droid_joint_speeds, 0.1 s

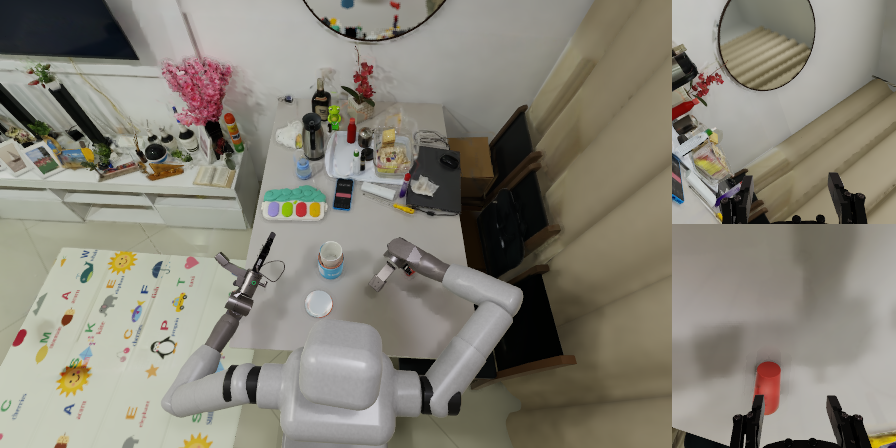R joints 104 40 -120 -97 -7 11 70, 477 -223 84, 25 -21 -95, 69 72 3, 58. L joints 11 48 12 -106 -111 -8 -31, 493 258 244, 83 -38 40, -50 -22 84, 70. Camera -85 9 1313, 51 2 -86, 5 -100 1

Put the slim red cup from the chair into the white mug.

[0.19, -0.02, -0.39, 0.07, 0.26, 0.15, -0.22, 0.16, 0.00, 0.00, 0.00, 0.00, 0.00, 0.00, 0.00, 0.00]
